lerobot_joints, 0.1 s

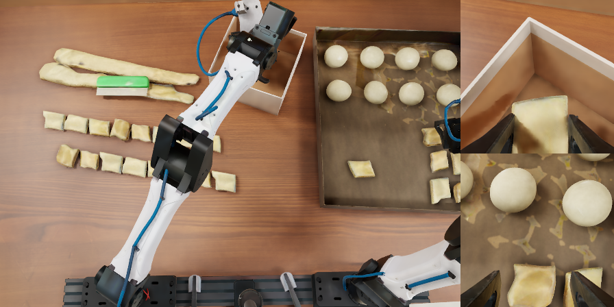R joints -44 104 64 -22 -30 -45, 353 -477 86, 63 8 -77, 13 -99 0, 52. L joints -32 156 146 -46 -29 -34, 584 -17 83, 67 15 -73, 20 -98 -1, 36. Camera 38 27 919, 29 0 -96, -2 -100 -1
{"right_j1.pos": -44.1, "right_j2.pos": 104.0, "right_j3.pos": 63.8, "right_j4.pos": -22.4, "right_j5.pos": -30.0, "right_j6.pos": -44.8, "right_grip.pos": 55, "left_j1.pos": -31.8, "left_j2.pos": 156.3, "left_j3.pos": 146.3, "left_j4.pos": -45.6, "left_j5.pos": -28.8, "left_j6.pos": -33.5, "left_grip.pos": 38}

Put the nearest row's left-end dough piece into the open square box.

{"right_j1.pos": -44.1, "right_j2.pos": 104.0, "right_j3.pos": 63.8, "right_j4.pos": -22.4, "right_j5.pos": -30.0, "right_j6.pos": -44.8, "right_grip.pos": 56, "left_j1.pos": -31.2, "left_j2.pos": 165.7, "left_j3.pos": 159.8, "left_j4.pos": -49.8, "left_j5.pos": -28.1, "left_j6.pos": -32.6, "left_grip.pos": 37}
